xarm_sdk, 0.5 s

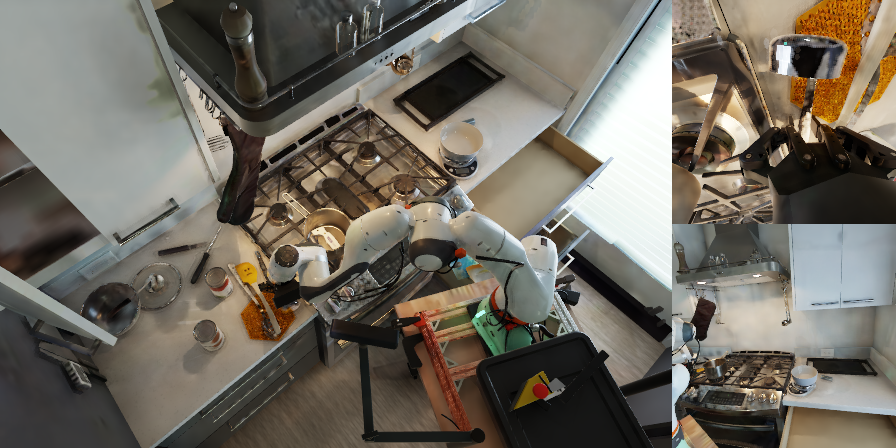R 304 712 19, 16 19 -97, -24 96 14, 34. Camera -319 645 1517, 48 -12 -87, -25 -97 0
arm.set_servo_cartesian([304.0, 711.7, 18.7, 171.6, 11.5, -167.4])
arm.set_gripper_position(329)

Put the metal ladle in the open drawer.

arm.set_servo_cartesian([305.7, 719.8, 15.6, 169.9, 12.0, -167.8])
arm.set_gripper_position(0)
